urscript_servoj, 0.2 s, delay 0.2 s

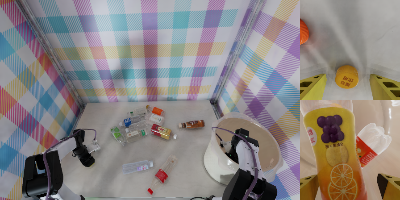R joints -31 84 61 -63 11 -38, 205 -468 101, -4 -19 -98, 12 -98 18, 77. L joints 13 98 55 -46 0 57, 275 371 16, 1 1 -100, -70 -72 -1, 59. Camera -63 -51 888, 70 2 -71, 0 -100 -3
servoj([-0.5484, 1.4640, 1.0678, -1.1019, 0.1843, -0.6673]) # right
rq_move(43) # right
servoj([0.2255, 1.7097, 0.9675, -0.8071, -0.0079, 1.0025]) # left
rq_move(93) # left

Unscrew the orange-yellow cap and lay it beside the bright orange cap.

servoj([-0.5524, 1.4612, 1.0659, -1.0864, 0.1907, -0.6650]) # right
rq_move(42) # right
servoj([0.2250, 1.7081, 0.9663, -0.8180, -0.0050, 1.0013]) # left
